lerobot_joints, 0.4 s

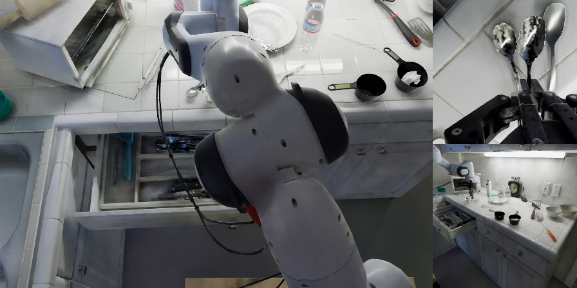R joints 41 40 -29 -89 24 125 45, 676 211 262, 2 3 -100, 64 77 4, 6. Camera -16 209 1165, 46 0 -89, -1 -100 -1
{"j1.pos": 40.6, "j2.pos": 40.1, "j3.pos": -29.5, "j4.pos": -89.1, "j5.pos": 23.6, "j6.pos": 125.1, "j7.pos": 45.0, "grip.pos": 7}

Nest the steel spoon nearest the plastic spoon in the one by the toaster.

{"j1.pos": 40.6, "j2.pos": 40.3, "j3.pos": -28.4, "j4.pos": -87.0, "j5.pos": 20.2, "j6.pos": 122.0, "j7.pos": 43.3, "grip.pos": 0}
